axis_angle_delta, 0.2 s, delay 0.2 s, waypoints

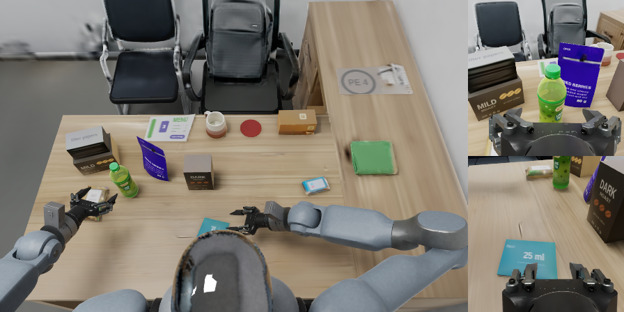R 351 5 56, 19 76 -62, 97 -24 0, 51. L 412 418 187, 79 -21 -57, -26 -97 0, 95. Camera -41 -21 1197, 50 1 -87, 0 -100 -1

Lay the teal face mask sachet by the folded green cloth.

right position: 0.0 0.3 -0.1; rotation: -0.29 -0.16 0.94 0.5; gripper: 5.0
left position: 0.0 -0.1 0.0; rotation: -0.34 -0.85 -0.40 0.2; gripper: 9.5
